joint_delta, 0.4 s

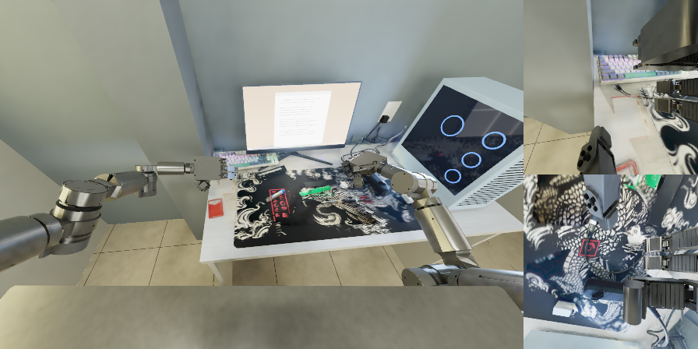R joints -71 85 -95 85 25 -38 140, 609 -445 75, -13 -16 -98, -98 18 10, 59, tips -59 -58 142, -75 -126 142, -51 -144 139, -6 -90 64. L joints -139 -87 -157 2 -21 -75 -12, 613 197 75, 38 22 -90, 57 -82 4, 93, tips -60 63 142, -80 166 130, -58 193 128, -11 105 32. Torso joints 28. Base. Camera 57 -1 686, 69 -1 -72, 0 -100 1

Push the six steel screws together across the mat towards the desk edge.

R519492502481480479511502t500500500 L500500500500500500500502t500501500i500500500m500500500r500500500 B500500500
